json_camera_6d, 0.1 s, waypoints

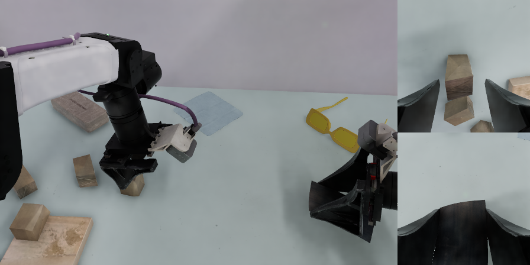R 208 110 583, -89 -6 45, 39 -60 69, 61. L -129 75 668, 19 79 58, -25 61 -75, 63. Camera 565, 1 -75 -67
{"right": {"position": [0.208, 0.110, 0.583], "rotation": [-0.228, -0.795, -0.563, 0.391, -0.604, 0.694], "gripper": 0.061}, "left": {"position": [-0.129, 0.075, 0.668], "rotation": [0.947, 0.002, -0.320, -0.254, 0.613, -0.748], "gripper": 0.063}}

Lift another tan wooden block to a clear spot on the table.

{"right": {"position": [0.208, 0.110, 0.583], "rotation": [-0.233, -0.794, -0.562, 0.382, -0.606, 0.698], "gripper": 0.043}, "left": {"position": [-0.125, 0.081, 0.675], "rotation": [0.949, -0.009, -0.315, -0.239, 0.629, -0.739], "gripper": 0.064}}
